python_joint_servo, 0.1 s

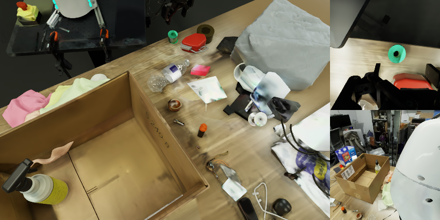R joints 32 23 37 -137 -20 145 51, 134 446 121, -11 -10 -99, -54 84 -2, 75. Camera 876 348 739, -45 3 -89, 7 100 0
arm.servo_j([0.550, 0.404, 0.648, -2.385, -0.342, 2.530, 0.895])
arm.gripper.move(0.075)

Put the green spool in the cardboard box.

arm.servo_j([0.553, 0.415, 0.643, -2.384, -0.348, 2.534, 0.897])
